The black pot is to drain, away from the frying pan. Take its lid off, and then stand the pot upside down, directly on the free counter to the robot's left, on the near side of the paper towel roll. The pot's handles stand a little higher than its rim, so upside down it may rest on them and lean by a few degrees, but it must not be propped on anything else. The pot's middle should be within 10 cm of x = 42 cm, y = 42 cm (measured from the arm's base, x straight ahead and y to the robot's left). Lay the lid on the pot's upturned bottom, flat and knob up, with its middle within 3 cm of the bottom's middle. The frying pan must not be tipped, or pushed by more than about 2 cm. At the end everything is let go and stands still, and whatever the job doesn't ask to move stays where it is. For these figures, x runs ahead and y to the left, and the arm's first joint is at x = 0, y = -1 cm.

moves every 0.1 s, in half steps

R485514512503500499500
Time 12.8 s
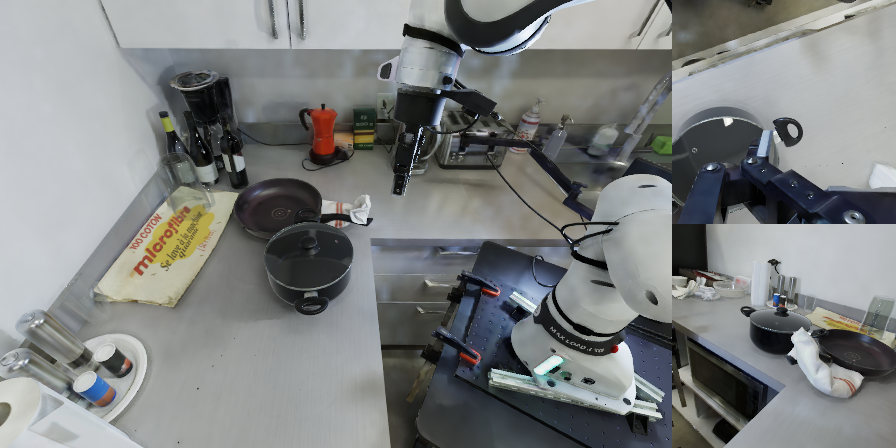C542 R529584361487595471470468410088e640502321

R471526522506500499500
R442552543511500495500
R419572559514500493500
R401590573519500489500
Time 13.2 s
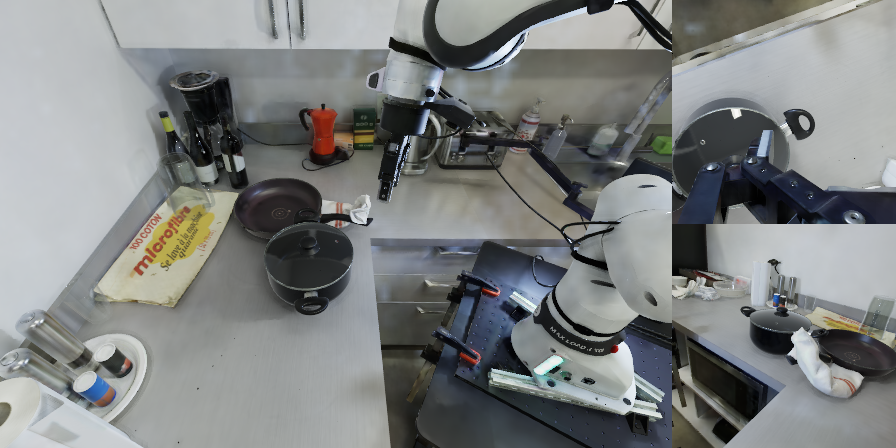C542 R523591366487596475468472409088e632500324

R387596583521498487500
R379598587521498487500
R375598590521500487500
R374598591521502487500
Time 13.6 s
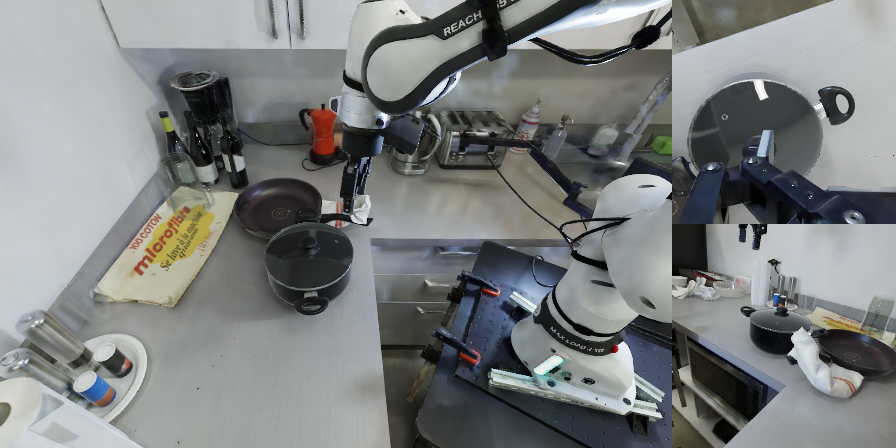C542 R508606377492598485468483407088e612498333

R374598591521504487500
R375600590521504487500
R375604590523504487500
R391612576519502489500
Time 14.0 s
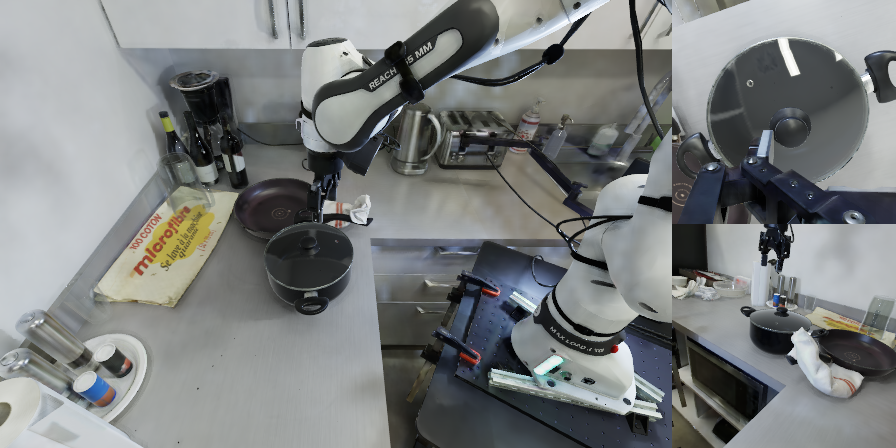C542 R493621389497600495467494406088e591503342

R405618564516502491500
R431604545511502495500
R454586532507502497500
R471550522
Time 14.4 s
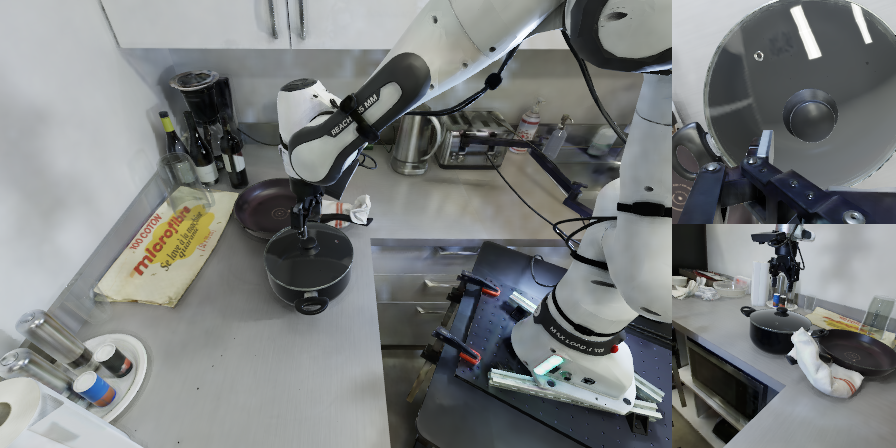C542 R485637394501600498467499406088e576510348

R480518516
R484498513
R488490511
R489490509
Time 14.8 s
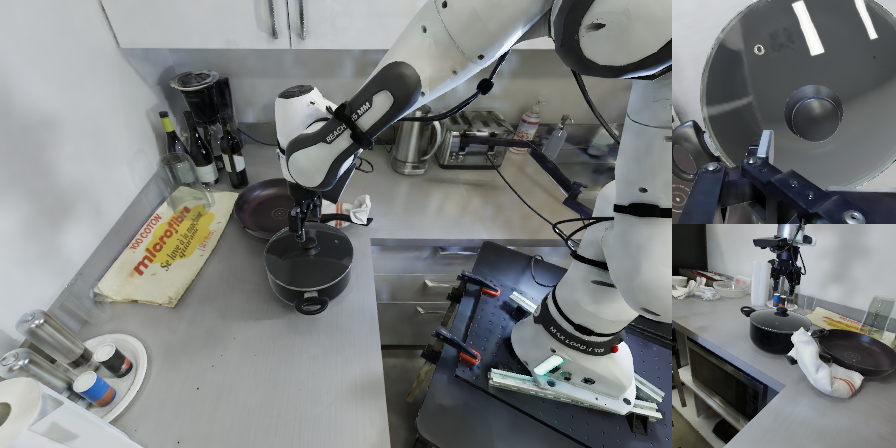C542 R484639395500600499467499406088e574512349

R493494507
R496496507
R498498503
hold
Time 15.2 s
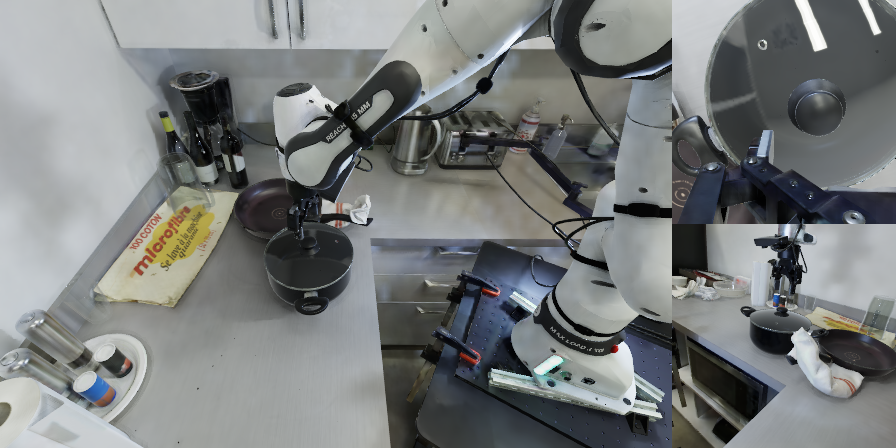C542 R483638396500600500466500406088e574512349

hold
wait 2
R500520500
R501538503
R501560503
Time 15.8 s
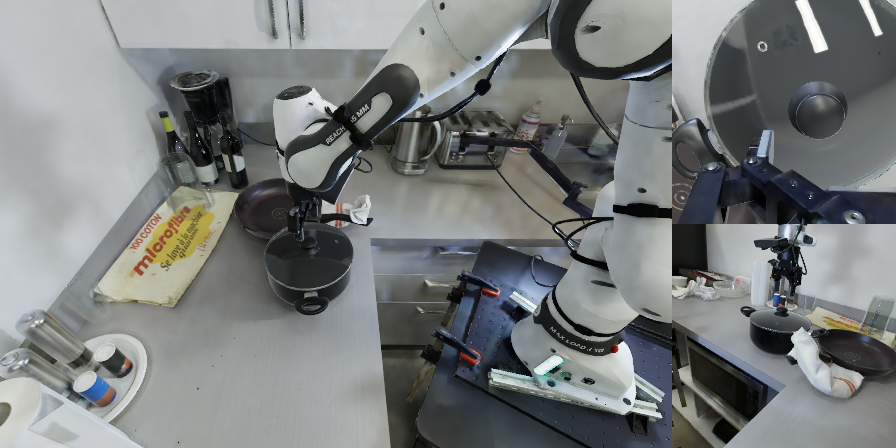C542 R483640396501600500466500406088e572513349

R499576504
R499572504
R499562504
R499546504
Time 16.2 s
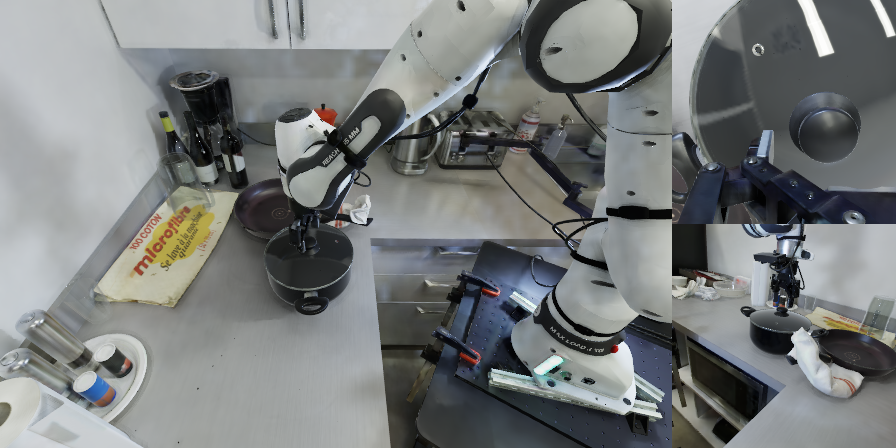C542 R484651396502600500467501406088e568516351

R498534503
R498518503
R498508503
R498502503498502503460
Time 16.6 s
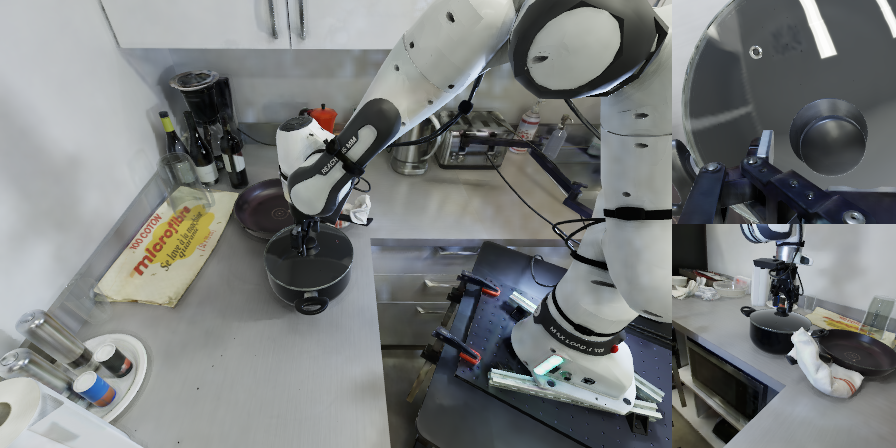C542 R484654396502600500467501406087e566518352

R496500502498502503460
R498500503498502503460
R498500503498502503460
R497500501499500502460
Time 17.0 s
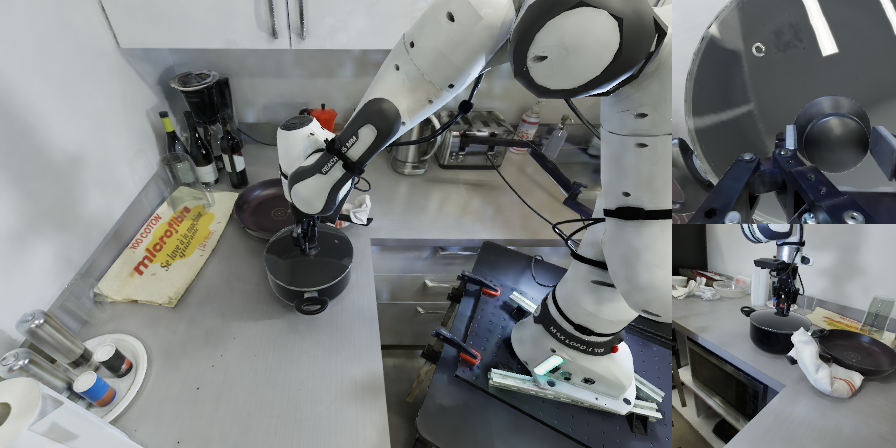C542 R483654397501600501466501406053e566518352

R499500497499500502460
R499502494499500502460
R501502496499500502460
R501502496499498502460
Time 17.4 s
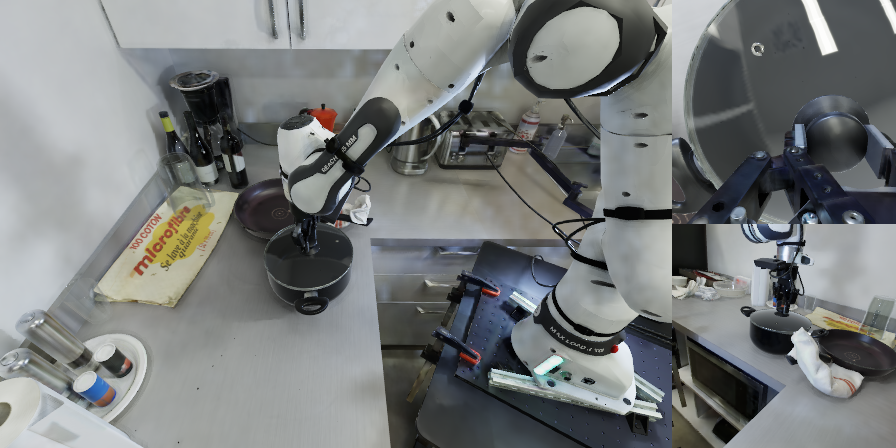C542 R483654397501600501465501406046e566518352

R501502496499498502460
R501502496
R501502496
R501502496
R501502496
R501502496
R501502496
R501502496
R501502496
R501502496
R501502496
R501502496
R501502496
R501502496
R501502496
R501502496
R501502496
R501502496
R501478496
R501454496
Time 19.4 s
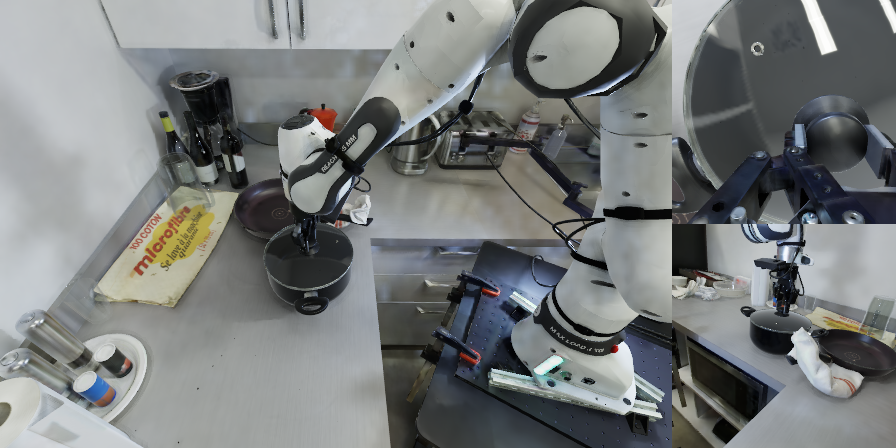C542 R483654397500600500466500406046e567517352

R504410501
R508364506
R528328526
R545306544
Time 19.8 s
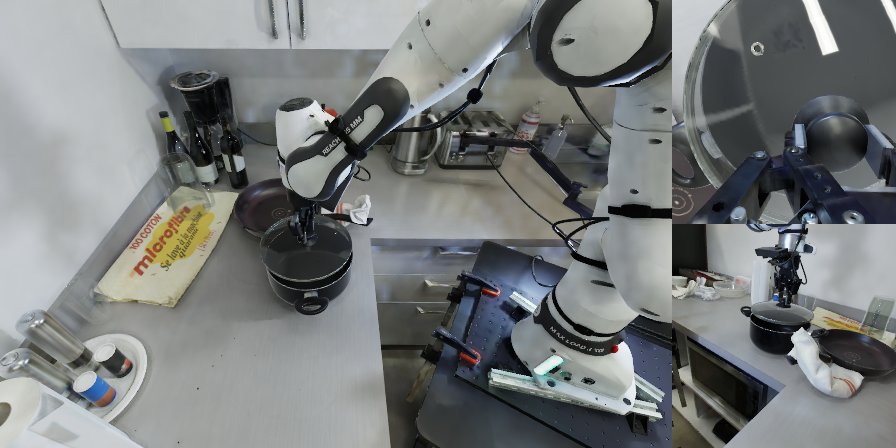C542 R482642397499600500466499406046e572514350

R574322576499512497490
R598350599501522496490
R614394617501528496490
R620430623501530496490
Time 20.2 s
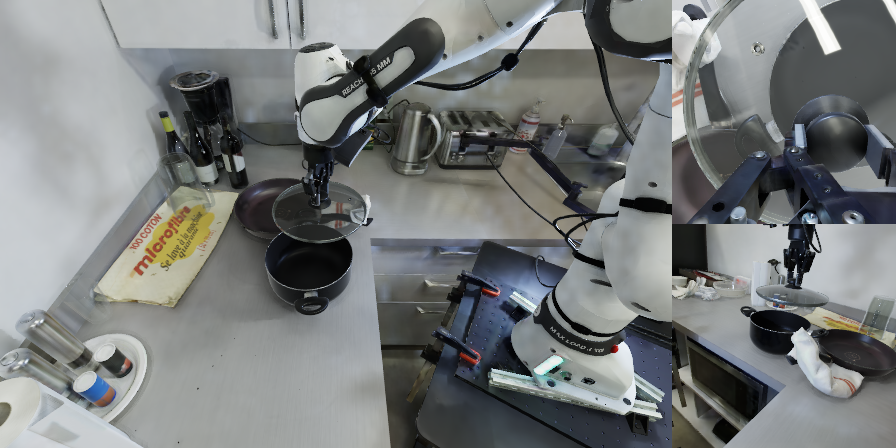C542 R493624412498600500457500410046e582507350

R622458623501528496490
R623470618498528496490
R621472617498526496490
R619470618498526496490
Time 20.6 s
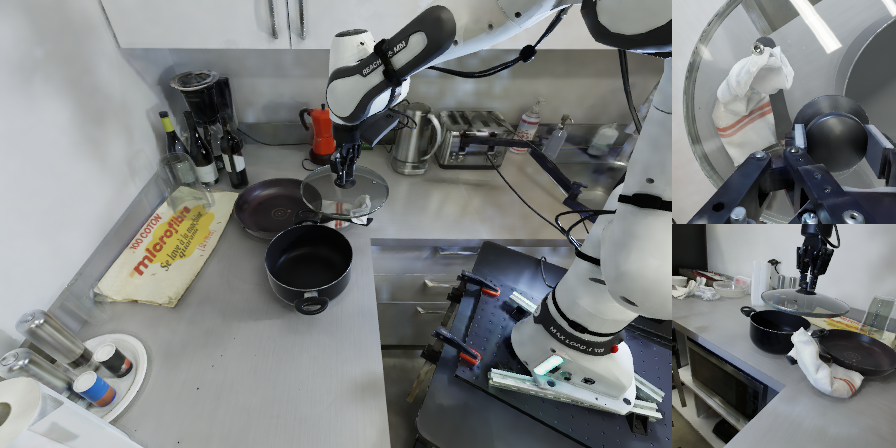C542 R511623432499600500444500417046e586507353

R615470620499526497490
R611470622499526497490
R607472627498526496490
R604472632498526496490
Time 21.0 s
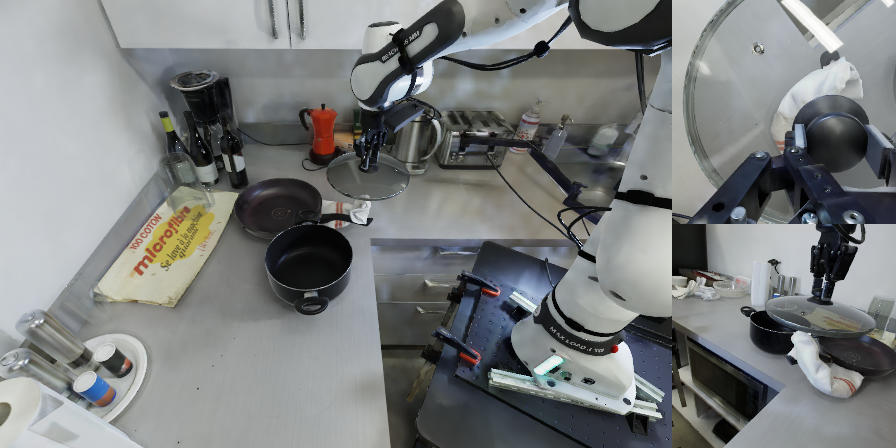C542 R528622449498600501433499425046e589508358

R602474635498526496490
R601474637498526496490
R601486637498528496490
R598496638498530496490
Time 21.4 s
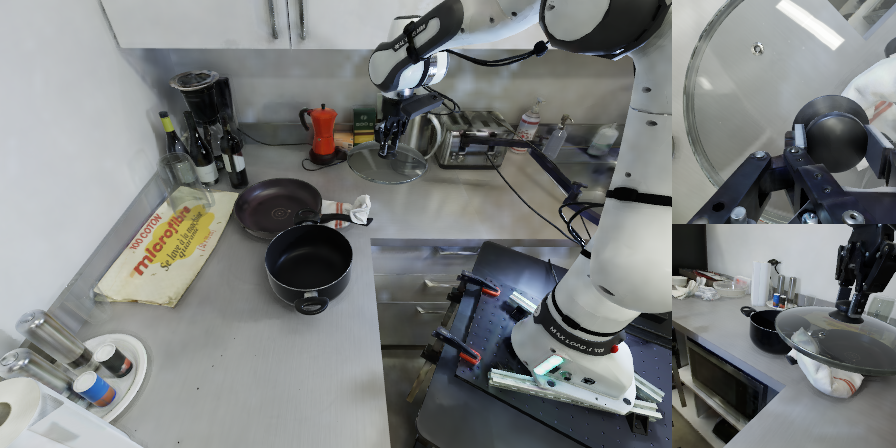C542 R544623468498600501423499436046e588512366

R588532624499526494490
R575564610497520493490
R549594581497512493490
R528612562499506494490
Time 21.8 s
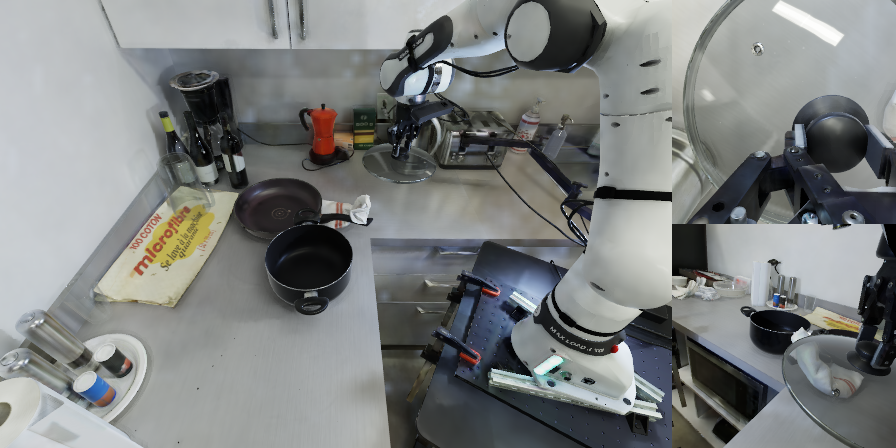C542 R556635481499600499417498445046e586520376

R509596544
R496572531
R492528526
R492492523
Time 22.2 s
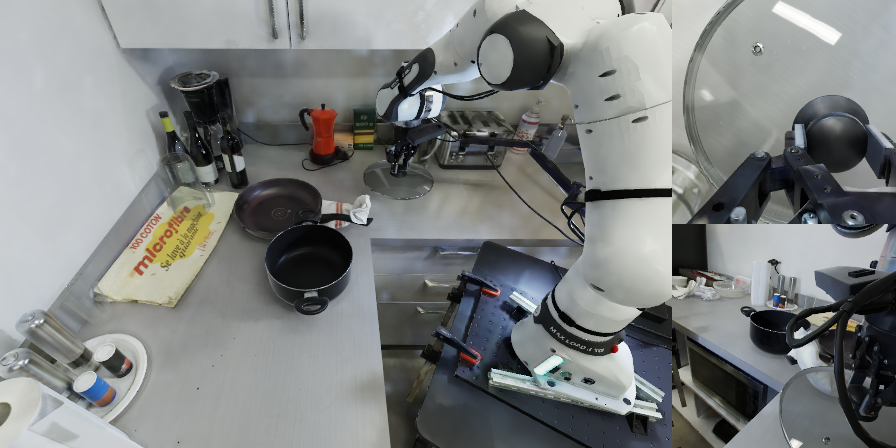C542 R557652483500600498416499445046e582528383

R494468523
R497460522
R499462519
R500466514
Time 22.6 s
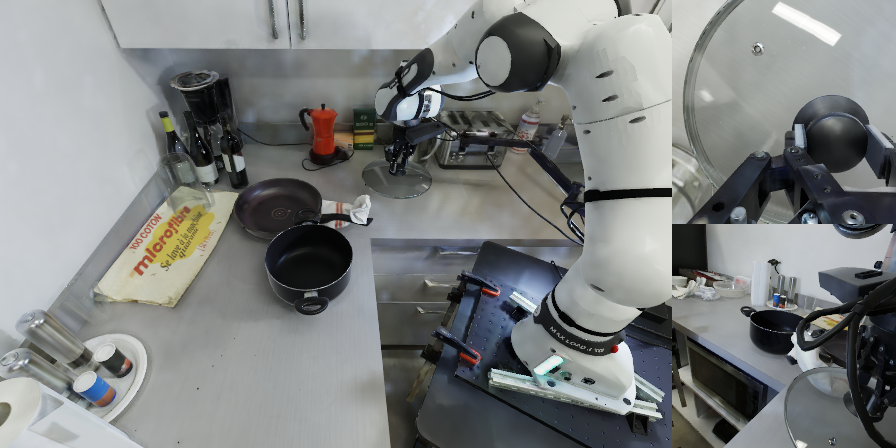C542 R556650485500600500416500445046e582528383

R502470508
R504478501
R506484494
R507490493
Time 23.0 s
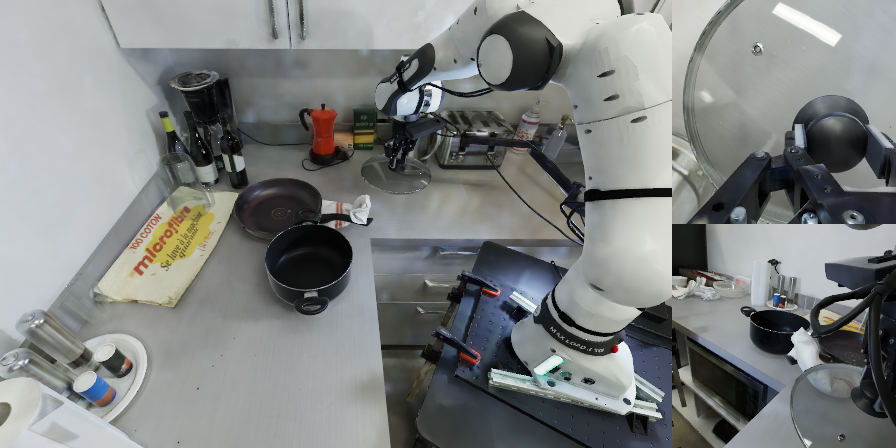C542 R556647486499600500416499445046e582528383

R506496494
R505500496
R505502496
R504502498
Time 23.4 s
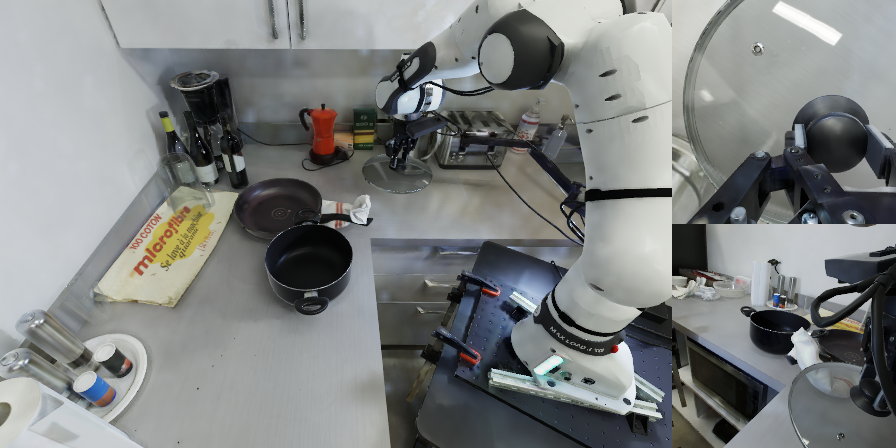C542 R556647486500600499417499445046e582527383

hold
hold
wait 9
R499524502
R498548499
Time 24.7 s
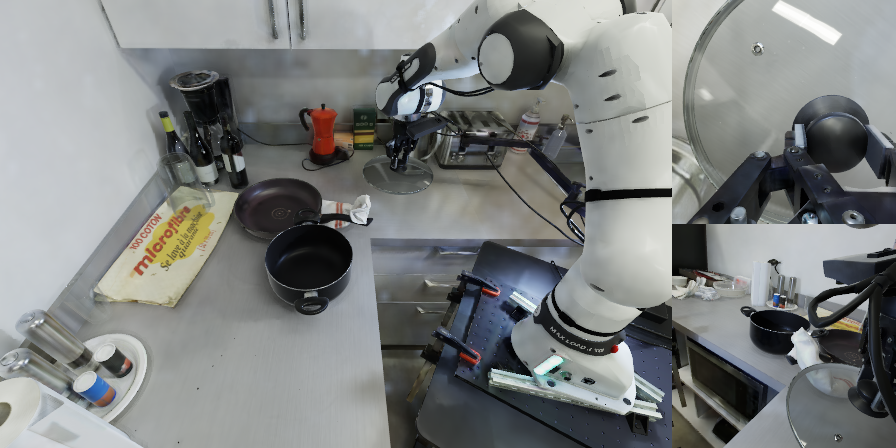C542 R557648485501600499417500445046e582528383

R497588501
R494622506
R490638508
R488644511
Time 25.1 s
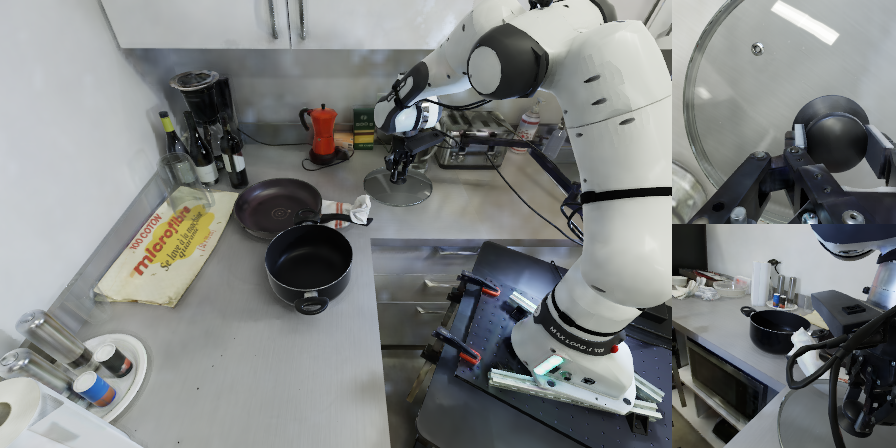C542 R558661483503600499417502444046e580532386

R490620515501500506490
R489592519503500507490
R488566526502500508490
R485548526502500508490
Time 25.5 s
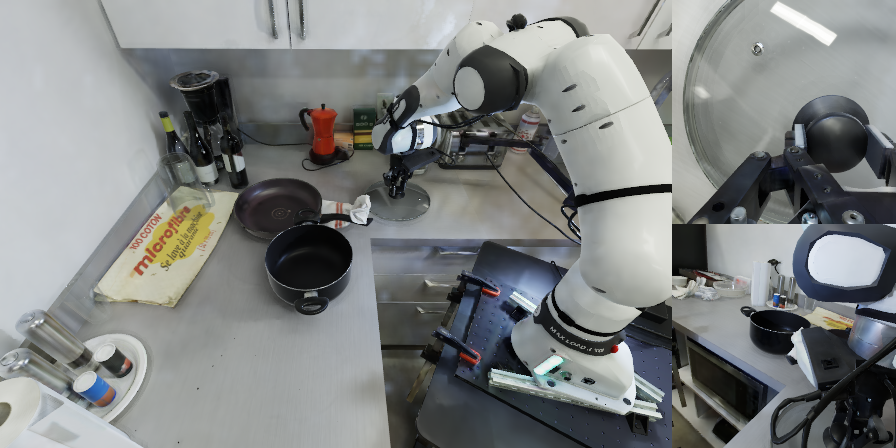C542 R558674482504600499417503444046e577539389

R485540526502500508490
R486538524502500508490
R486532522502500508490
R486528522501500510490
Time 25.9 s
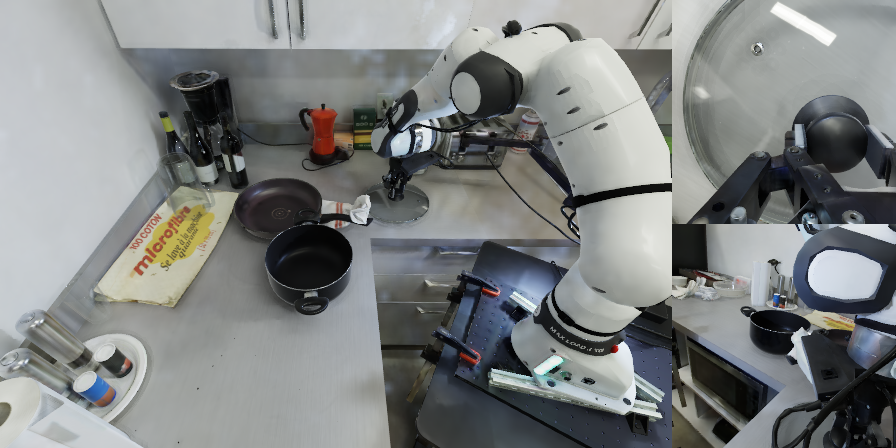C542 R558677483504600499417503444046e577541391

R487522520501500510490
R487520520501500510490
R488518518502500508490
R488518518502500508490
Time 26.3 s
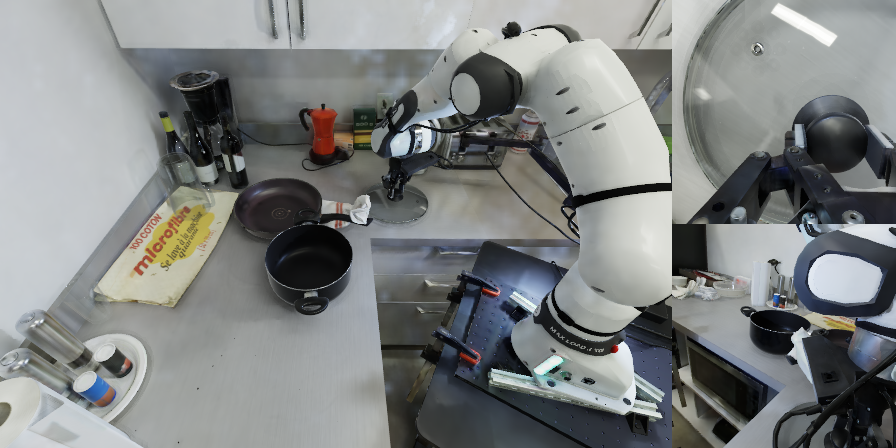C542 R557678483503600499417502445046e577542391

R492516516501500506490
R494514513
R497508508
R498504503
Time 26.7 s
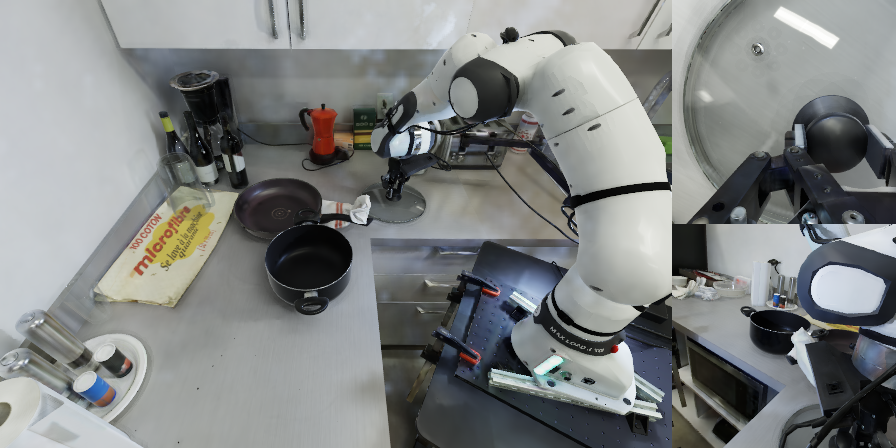C542 R557679486500600500417500445046e578544393

R499504497
R499502494
R499502494
R499502494
R499502494
R499502494
R501502496
R499502494
R499502494
R501502496500500500540
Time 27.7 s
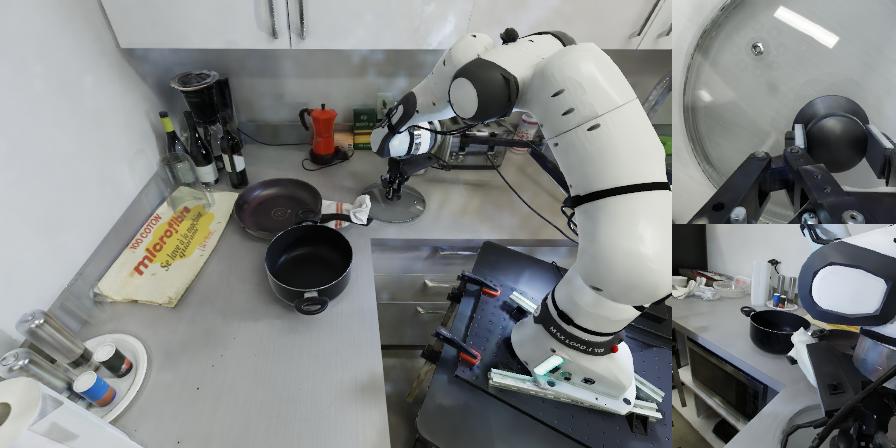C542 R556679486500600500417500445046e578545393

R501502496500500500540
R501502496500500500540
R502502497500500500536
R507502497500500500527
